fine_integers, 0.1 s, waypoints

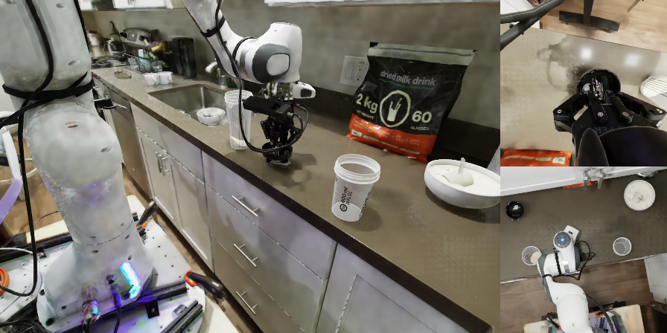R 506 4 41, 0 0 -100, -15 99 0, 21. Camera -24 -487 410, 55 66 -51, 76 -64 0
50596,443,4095,-2415,31311,6,2104

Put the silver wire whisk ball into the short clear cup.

50593,103,11082,-2382,31333,-168,2
